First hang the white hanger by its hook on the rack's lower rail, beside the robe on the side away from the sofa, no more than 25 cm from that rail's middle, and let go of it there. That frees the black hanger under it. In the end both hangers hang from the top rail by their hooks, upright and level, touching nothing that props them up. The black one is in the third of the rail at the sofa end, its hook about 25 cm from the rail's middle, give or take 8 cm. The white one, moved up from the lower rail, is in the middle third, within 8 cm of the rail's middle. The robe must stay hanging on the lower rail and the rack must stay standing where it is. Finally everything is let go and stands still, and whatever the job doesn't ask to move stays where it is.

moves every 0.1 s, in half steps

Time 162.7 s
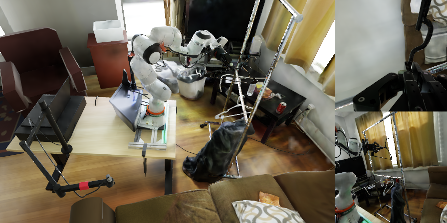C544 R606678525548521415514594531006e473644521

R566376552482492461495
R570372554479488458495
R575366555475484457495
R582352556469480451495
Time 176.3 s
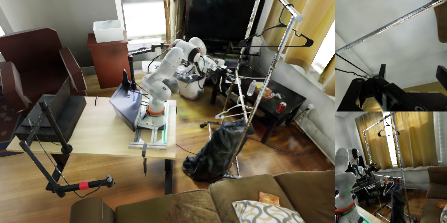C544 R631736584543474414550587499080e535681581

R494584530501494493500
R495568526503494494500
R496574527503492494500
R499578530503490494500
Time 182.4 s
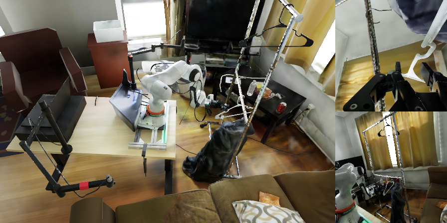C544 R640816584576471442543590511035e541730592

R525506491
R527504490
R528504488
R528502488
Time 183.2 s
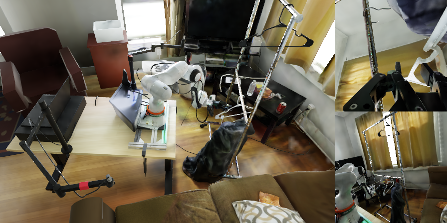C544 R644815582577471443543590511035e542730591

R508506500
R504506499
R501506499
R499504501
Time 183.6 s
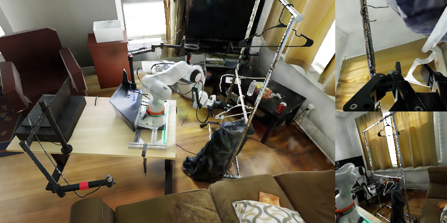C544 R645816581577471443542590511035e543731590

R497502503
hold
hold
hold
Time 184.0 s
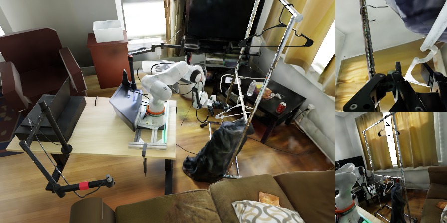C544 R645816582577472443541591511035e543731590

hold
hold
R500498497501500499465
R500498497501500499465
R499498499501500499467
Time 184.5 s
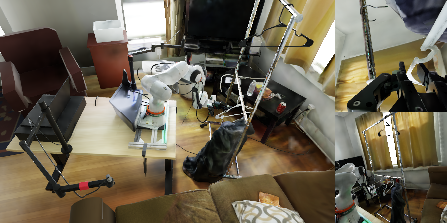C544 R645816582577472443541590511018e543731590

R499498499500500500477
R499498499500500500487
R499498499500500500494
R499498499500500500494
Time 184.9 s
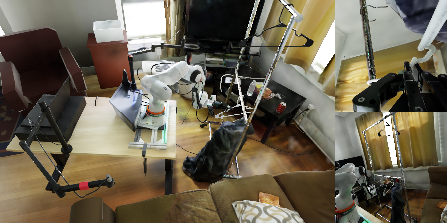C544 R645816582577472443541590511006e543731590

R499498499500500500494
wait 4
R499474499
R499448499
R493428499
R487414496
R460424489
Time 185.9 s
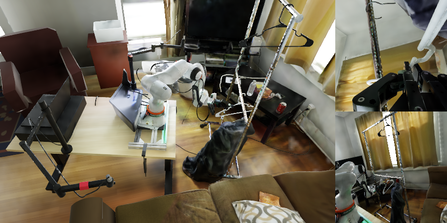C544 R646810582577472443542590511006e543725590

R433440483
R406452479499500501494
R389456480500502503494
R389456485500504503494
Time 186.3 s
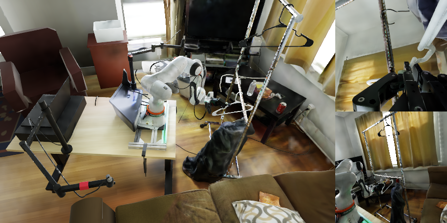C544 R636805580577472443541591510006e541715592

R381434494503512508494
R371414501502518513494
R363396507503524517494
R357384510502526521494
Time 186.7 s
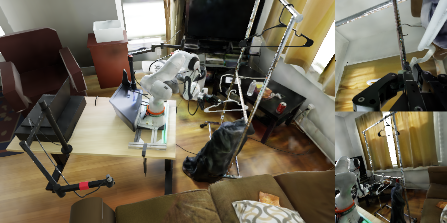C544 R618797581573476436537593507006e536704594

R395406505499520518494
R398406502499520518494
R394406498498522520494
R384392497496524521494
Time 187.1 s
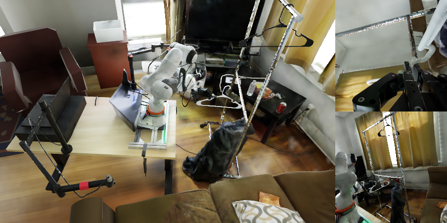C544 R603785582567482428529596503006e530689592

R380376504498524520494
R391356506498520517494
R405344503497518514494
R432334496497512509494
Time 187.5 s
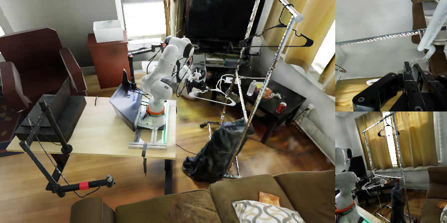C544 R590770585561485422523597500006e523676588

R453330488499508504494
R477328483500504500494
R494328483500502497494
R510330484501502496494
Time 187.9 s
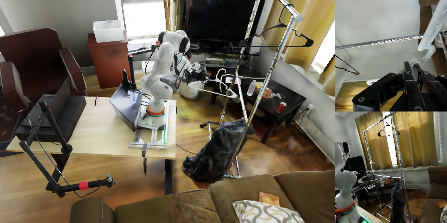C544 R586743585558484420524597498006e513661578

R524332487500498494494
R538334489498498493494
R548336488498496493494
R554340488497498492494
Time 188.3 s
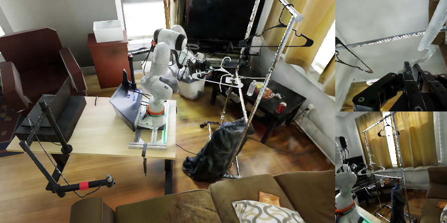C544 R592720585558482420529596499006e506653568

R556342488497498492494
R561344492497498492494
R564346495498498493494
R568348499498498493494
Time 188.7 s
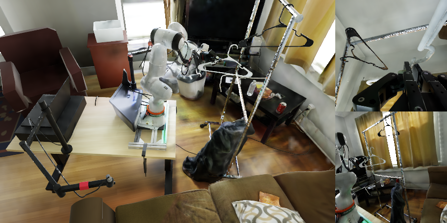C544 R600697584557476421535594497006e502649560

R572350500501498493494
R576354504501496493494
R579356504503496494494
R581356505501496496494
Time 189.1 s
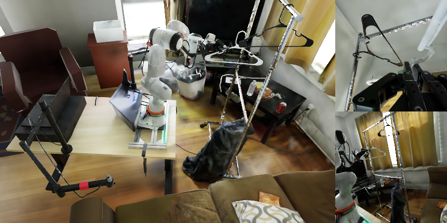C544 R610675583556472422541591497006e501647556

R581356505500496494494
R582354507500496494494
R584356505500496494494
R564398506
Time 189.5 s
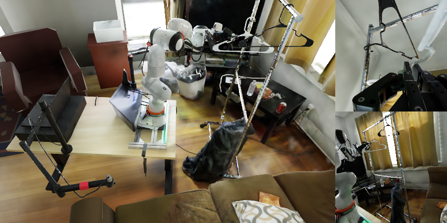C544 R620654583555469422545589497006e501647554

R543442508
R526478511
R519496515
R519500515
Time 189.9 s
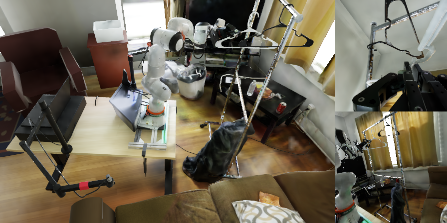C544 R622649582555470422546589498006e502647554

R519498515
R516498512
R511496508
R506498503
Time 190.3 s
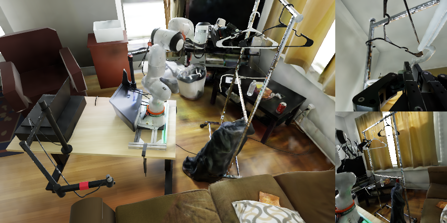C544 R624649584556470423545589498006e503647554

hold
hold
hold
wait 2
R508454500
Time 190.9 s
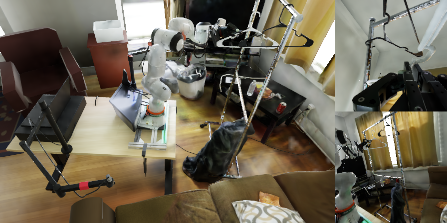C544 R624648584556470423545590497006e503647554

R521410498
R531370497
R535352492
R538348492
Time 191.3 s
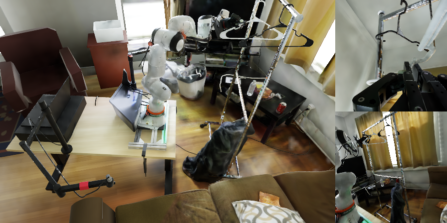C544 R628631585557469424545589497006e504647554

R541352492
R565382493
R590412495
R607458498
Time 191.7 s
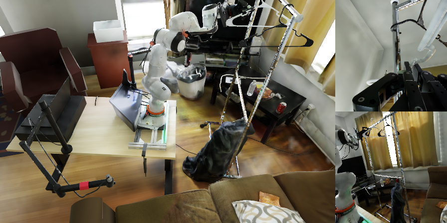C544 R635611583558469424545589498006e507649556

R609492499
R591512501
R564528503
R541534503
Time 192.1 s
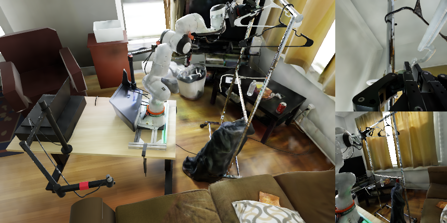C544 R647613583557469424544590496006e516654560

R526534502
R516524498
R508524494
R505524491504500496494
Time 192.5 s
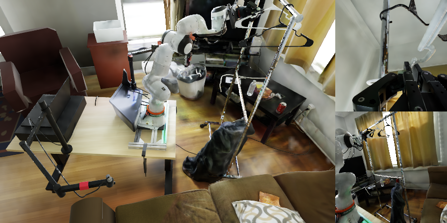C544 R649616584557469424543590496006e518655561

R504526490504500496494
R504530490504500496494
R503534489504500496494
R500536489504500496494
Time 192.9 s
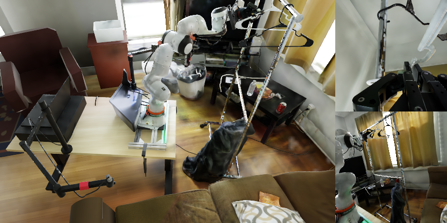C544 R650618585557469424543590496006e518655562

R498532487504500496494
R496524487506500497494
R494518486506500497494
R494516486506502497494
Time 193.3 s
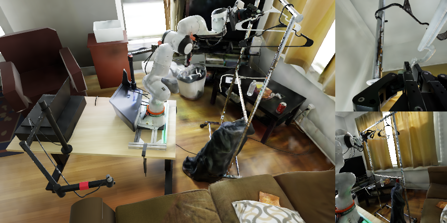C544 R650619585557469424543590496006e518655562

R494516486506502497494
R494516486506502497494
R494516486506502497494
R493514490
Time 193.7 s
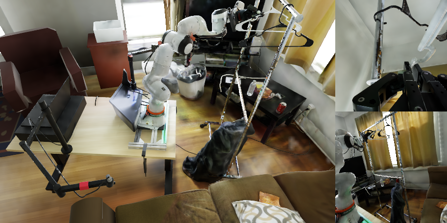C544 R650620583556469423545589497006e518655561

R493508493
R493504499
R494500500
R496498499
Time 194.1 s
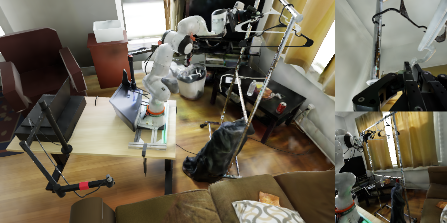C544 R649621583556470423545589498006e518655561

hold
hold
hold
hold
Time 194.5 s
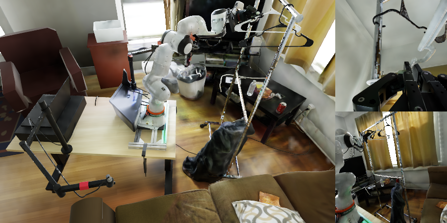C544 R649621583556470423545589498006e518655561

hold
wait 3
R501500501500498500529
R501500501500498500529
R501500501500498500528
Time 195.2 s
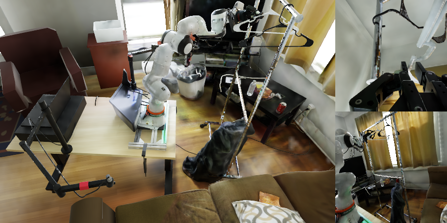C544 R649621583556470423545589498021e518655561

R501500501500498500519
R501500501500498500510
hold
hold
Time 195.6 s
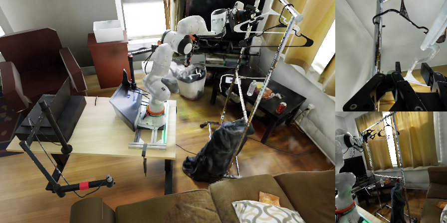C544 R649621583556470423545589498036e518654561

hold
hold
hold
hold
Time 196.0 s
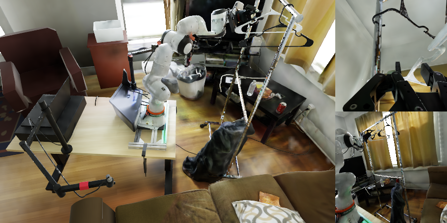C544 R649621583557470423545589498036e517654561

hold
hold
R485508522
R467516546
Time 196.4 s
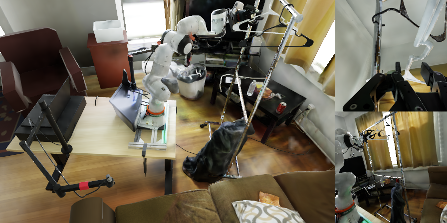C544 R649621583557470423545589498036e517654561

R461518552
R443514562499504499511
R435506562500506497511
R432502559500506497510
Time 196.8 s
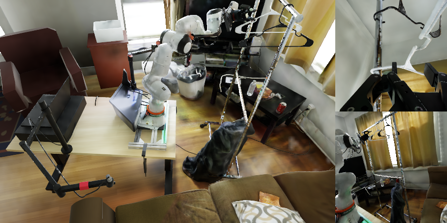C544 R644624592559471425544590500046e516654562

R448500542499506499500
R455496535499508499516
R461494526497508500516
R462492525497508500515
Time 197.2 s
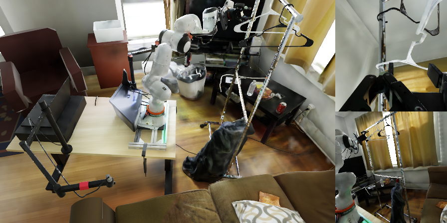C544 R637624599559471425545589501060e514654564

R464492526497508500507
R465490525496510501500
R469490520496510501500
R473490519496510501500
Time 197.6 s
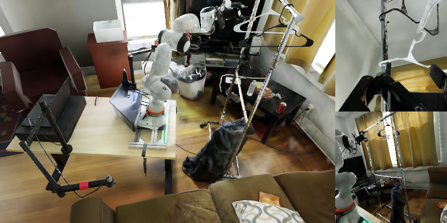C544 R634624602559471425545589501063e513654565

R475490517496508499500
R475488517496508499500
R476488516496510499500
R479488513496510499500
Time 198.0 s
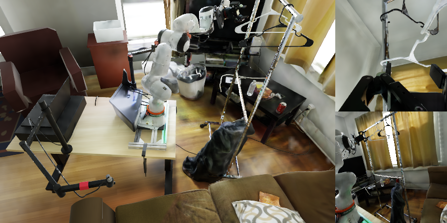C544 R632623603559471425545589501063e513654566

R485488510494510500500
R487490507494510500500
R489490506494510500500
R489490506496510499500
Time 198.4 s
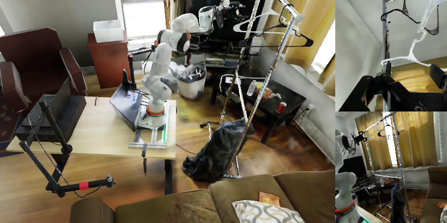C544 R631623604559471425545589501063e513654566

R489490506496508499500
R493492507497508500500
R497496509
R502498507
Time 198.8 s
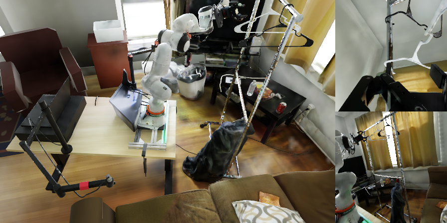C544 R630622604557470424545589498063e513655567

R504500504
hold
hold
hold
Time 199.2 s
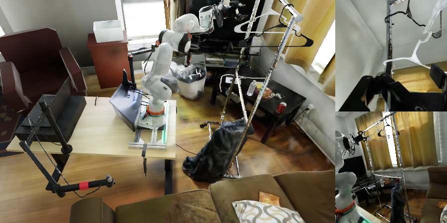C544 R630622605556470423545589497063e514656568

hold
hold
hold
hold
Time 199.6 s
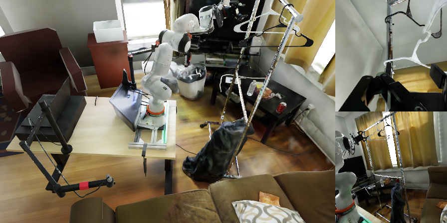C544 R630622605556470423545589498063e514656568

hold
hold
hold
hold
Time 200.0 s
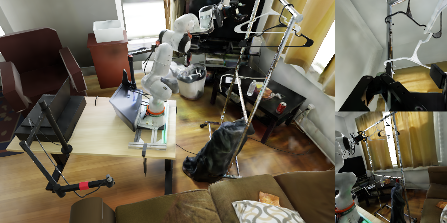C544 R630622605556470423545589498063e514656568

hold
hold
hold
hold
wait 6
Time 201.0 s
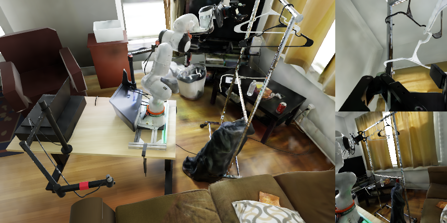C544 R630622605556470423545589497063e514656568

hold
hold
hold
hold
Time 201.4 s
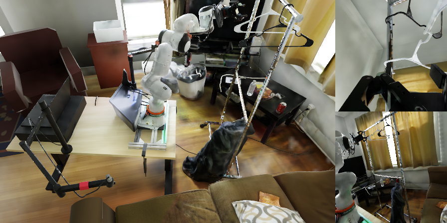C544 R630622605556470423545589497063e514656568

done
